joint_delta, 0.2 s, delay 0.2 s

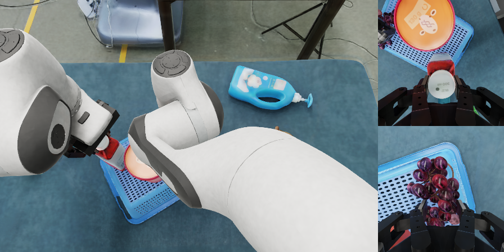R joints 14 20 10 -116 -4 136 -31, 549 -1 135, 0 1 -100, 22 -97 -1, 46. L joints 34 -16 -40 -133 -13 119 76, 468 180 282, 0 -2 -100, -87 50 0, 37. Camera 267 -50 843, 38 3 -92, 0 -100 -3

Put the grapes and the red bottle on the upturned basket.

R503504498510496489503539 L502502498503507503490528
